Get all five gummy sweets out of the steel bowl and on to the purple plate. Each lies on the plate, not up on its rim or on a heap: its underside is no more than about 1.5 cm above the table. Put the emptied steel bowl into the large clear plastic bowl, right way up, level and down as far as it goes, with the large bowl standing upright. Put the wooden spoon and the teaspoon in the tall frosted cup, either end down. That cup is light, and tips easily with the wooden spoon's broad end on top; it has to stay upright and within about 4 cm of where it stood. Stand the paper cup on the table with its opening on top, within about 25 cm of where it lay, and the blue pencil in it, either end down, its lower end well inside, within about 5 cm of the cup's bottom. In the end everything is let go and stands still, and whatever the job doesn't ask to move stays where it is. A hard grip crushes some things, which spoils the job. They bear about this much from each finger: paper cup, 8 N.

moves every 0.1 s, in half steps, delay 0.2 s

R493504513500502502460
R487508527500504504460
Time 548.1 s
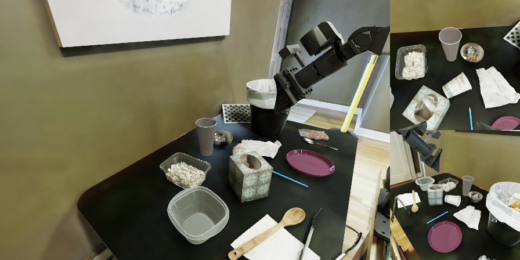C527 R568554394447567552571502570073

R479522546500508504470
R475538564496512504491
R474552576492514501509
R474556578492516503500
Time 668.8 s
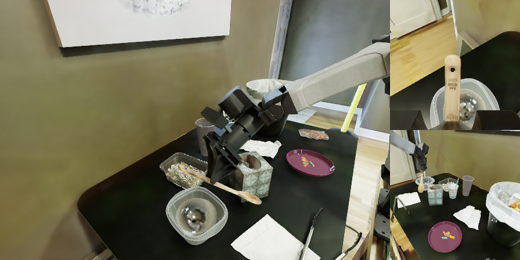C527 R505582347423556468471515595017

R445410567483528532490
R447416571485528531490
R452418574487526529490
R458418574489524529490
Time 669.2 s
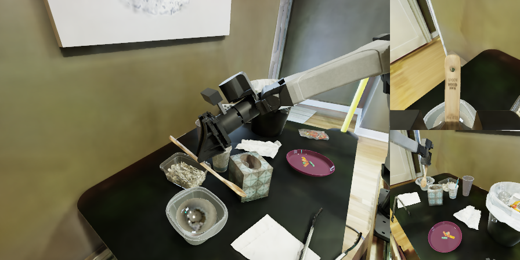C527 R498572357413543476483520597017

R464416579491524529490
R469416583495524530490
R475418584497522530490
R479418586501522530490
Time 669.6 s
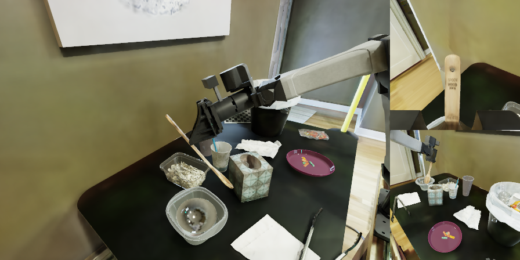C527 R493564368407533484492524597017

R485420587503520528490
R487420589505520529490
R491418592509518527490
R495420592509518527490
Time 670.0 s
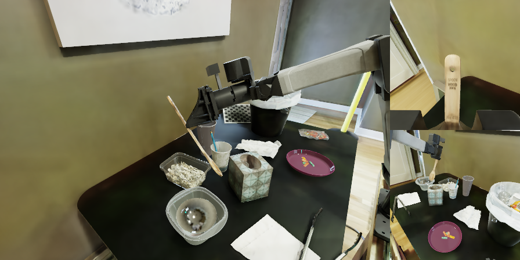C527 R492557380403523493498523597017

R499420590511516527490
R501422589512516525490
R501424589514516525490
R503424587514514525490
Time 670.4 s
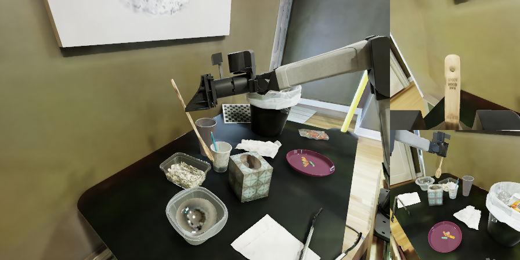C527 R492549393401513502505520598017

R505426587514514525490
R507426589514514525490
R509428589514512525490
R509430587514512525490
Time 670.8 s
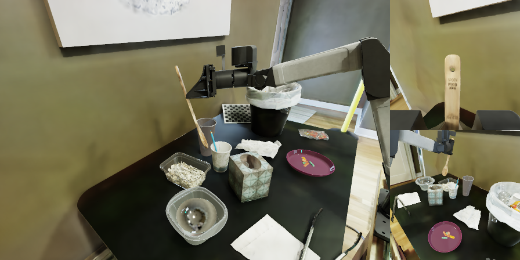C527 R492543407401504510511515598017

R514434584515510526490
R516438582516508524490
R520446580518506522490
R522450581520504518490
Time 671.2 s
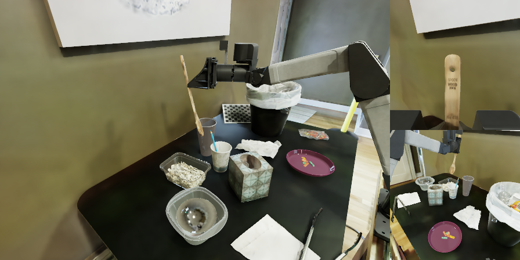C527 R494538421402495518517511598017

R525460575523504514490
R525466567523502510490
R521470550523500508490
R518474538521498506490
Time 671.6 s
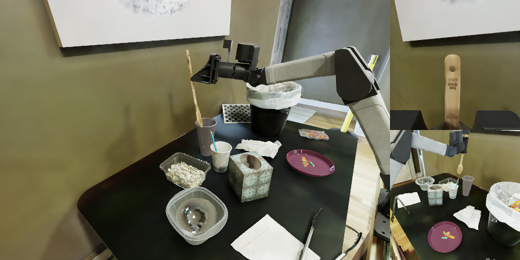C527 R497536435403488522521507597017

R517476530522498504490
R515476526520498504490
R514474523520498504490
R514474522518498504490
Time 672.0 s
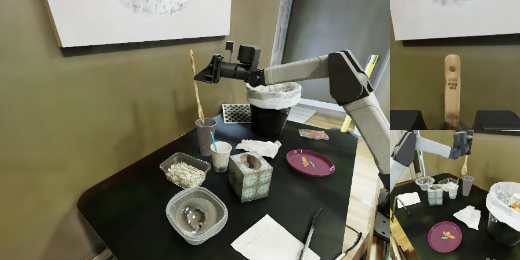C527 R500537440403487522522503597017

R513474515516498504490
R511476515516498504490
R511476515516498504490
R512478517514500503490
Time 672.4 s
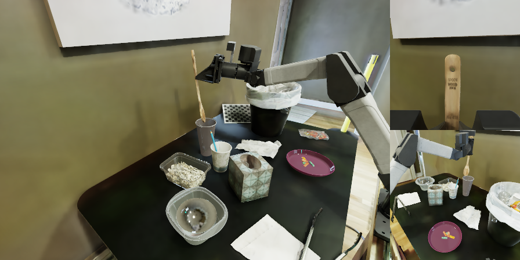C527 R501537443403487522522500597017

R513478515514500503490
R511476511514500503490
R507474507514498505490
R506474505512498505490
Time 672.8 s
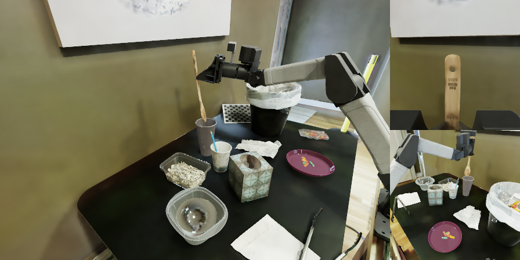C527 R502537445403487523523499597017

R506474505512498505490
R506474505512498503490
R506476505510498503490
R504482502508500503490
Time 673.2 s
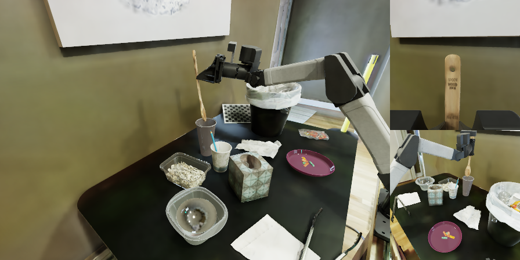C527 R502536445403486522522497597017

R502492500
hold
R498504498
R498504498
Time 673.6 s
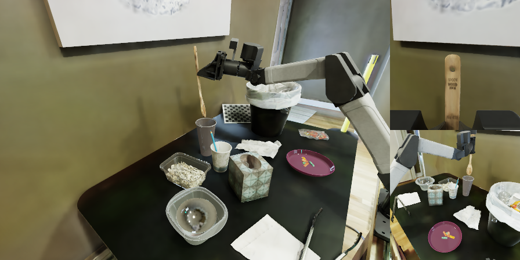C527 R503534446404483521522494597017

R498504498
R498504498
R498504498
R500504498
R500504498
R498504498
R500504498
R500514504500506500490
R501522510500510502490
R502544516498516500490
R504558522498522500490
R502566522498526500490
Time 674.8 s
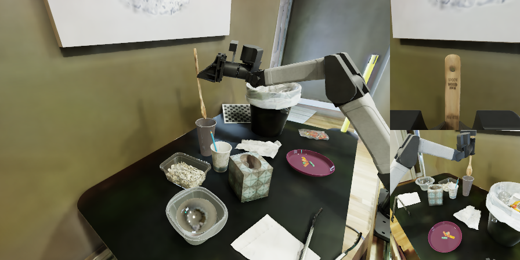C527 R503538446404485522523495597017

R500570522498528500490
R496568520498528502490
R498570520498528502490
R498580522496528500490
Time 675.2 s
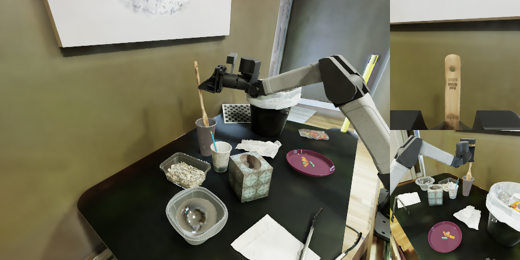C527 R504550448406488532533497594017

R501590526494528497490
R502590524494526497490
R502582520496524498490
R501556514498518498490
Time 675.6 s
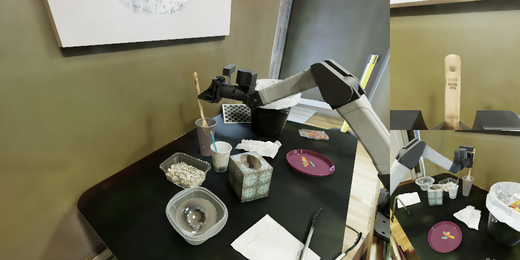C527 R503563450410491542542499591017

R499542512500516500490
R499532510500514502490
R501528508500514502490
R501536506498512500490
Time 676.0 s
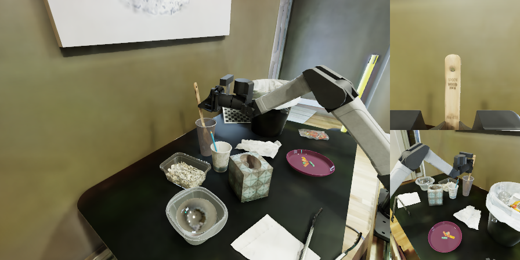C527 R504570452412493548548500588017

R499540506498510498490
R498538504498510498490
R500538504496510498490
R500530502498508500490
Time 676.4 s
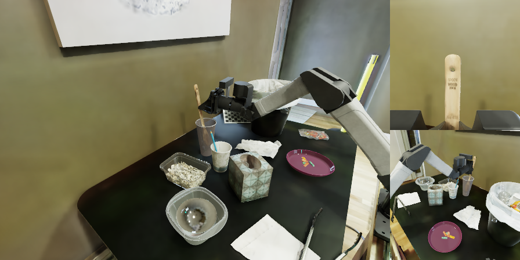C527 R504573452414494550550500586017

R498528502498508500490
R498530502498506500490
R498530500498506498490
R498526500498506498490
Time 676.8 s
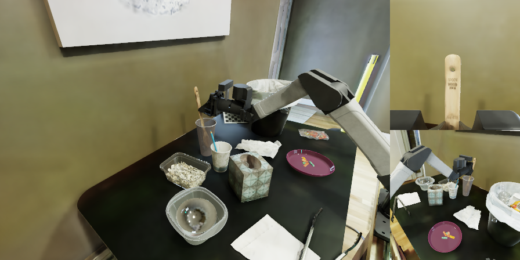C527 R504576453415495552552500586017

R498522500498506500490
R498518500
R498518500
R498518500
